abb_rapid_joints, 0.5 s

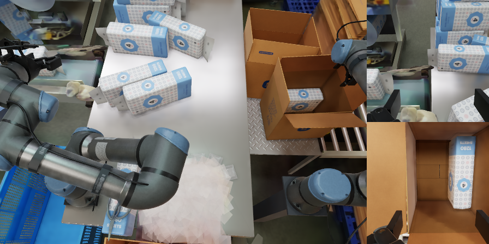R joints -93 -89 -108 -72 92 -97, 469 -622 534, 2 4 -100, 100 7 2, 88. L joints -14 -30 -128 -90 34 65, 375 526 748, 85 -1 -52, -2 -100 -1, 88. Camera -201 27 1415, 44 2 -90, 3 -100 -1
T_ROB_R: MoveAbsJ [-92.6,-89.4,-108.1,-71.6,92.2,-97.3], vmax, fine, tool0;
T_ROB_R: g_MoveTo 87.6;
T_ROB_L: MoveAbsJ [-14.4,-30.3,-128.1,-90.4,34.3,64.8], vmax, fine, tool0;
T_ROB_L: g_MoveTo 87.6;

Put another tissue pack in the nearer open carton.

T_ROB_R: MoveAbsJ [-91.8,-81.1,-107.2,-81.9,90.1,-96.3], vmax, fine, tool0;
T_ROB_R: g_MoveTo 87.3;
